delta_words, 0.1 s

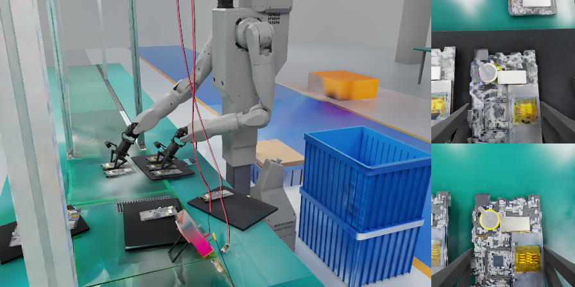R -564 858 2012, -50 83 -25, -46 -1 89, 72. L -305 858 1991, -58 75 -31, -47 0 88, 72. Base. Camera 895, 0 34 94, 100 0 0

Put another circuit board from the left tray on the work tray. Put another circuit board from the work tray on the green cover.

R close 7 L right 0 close 7
